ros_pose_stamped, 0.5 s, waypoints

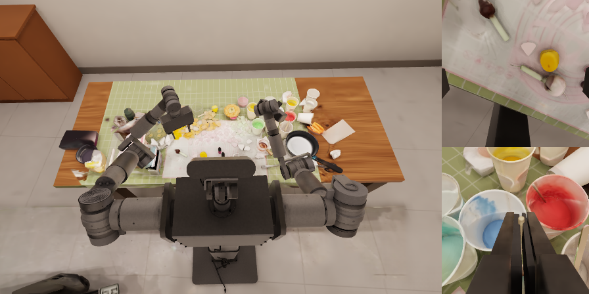R 650 -337 166, 50 -54 -68, -73 -68 0, 1. L 474 205 224, -5 -2 -100, 46 -89 0, 79. Camera -170 -6 1255, 48 1 -88, -2 -100 -2
right_pose: {position: {x: 0.6498, y: -0.3374, z: 0.1660}, orientation: {x: 0.841, y: -0.364, z: 0.368, w: 0.160}}
right_gripper: {position: 0.0010}
left_pose: {position: {x: 0.4739, y: 0.2048, z: 0.2237}, orientation: {x: 0.971, y: 0.238, z: -0.025, w: 0.006}}
left_gripper: {position: 0.0795}

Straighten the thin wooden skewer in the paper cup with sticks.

right_pose: {position: {x: 0.6494, y: -0.3396, z: 0.1609}, orientation: {x: 0.840, y: -0.366, z: 0.366, w: 0.163}}
right_gripper: {position: 0.0000}
left_pose: {position: {x: 0.4739, y: 0.2048, z: 0.2237}, orientation: {x: 0.971, y: 0.239, z: -0.026, w: 0.006}}
left_gripper: {position: 0.0799}
